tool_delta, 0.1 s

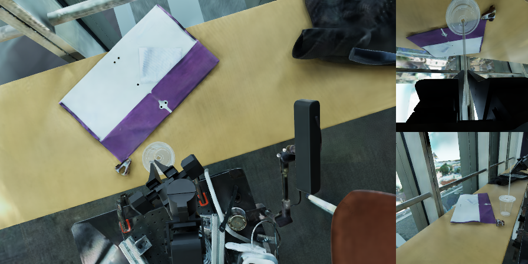R -99 862 -53, -45 64 63, -82 -1 -57, 4. Camera 1146, 1 100 3, 100 -1 0

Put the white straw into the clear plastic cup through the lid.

R503500509500500500496
